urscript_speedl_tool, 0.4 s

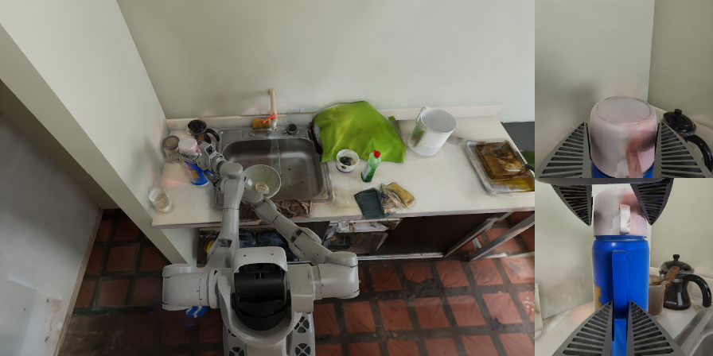R -335 1211 856, -78 15 61, 61 0 79, 19. L -392 1079 897, -73 25 64, 66 0 75, 96. Camera 1342, -2 83 56, 100 2 0

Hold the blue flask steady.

speedl(in_tool([0.000, 0.000, 0.000, 0.00, 0.00, 0.00]), a=5) # right
rq_move(233) # right
speedl(in_tool([0.042, -0.002, -0.012, 0.00, 0.00, 0.00]), a=5) # left
rq_move(71) # left
